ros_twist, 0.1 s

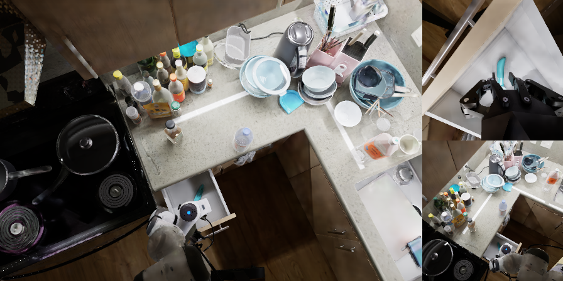R 464 84 -106, 0 0 -100, 44 90 0, 42. Camera 444 6 1464, 23 -2 -97, -7 -100 1

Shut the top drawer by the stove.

twist: {linear: {x: 0.002, y: -0.001, z: 0.203}, angular: {x: 0.00, y: 0.00, z: 0.00}}
gripper: {position: 0.042}
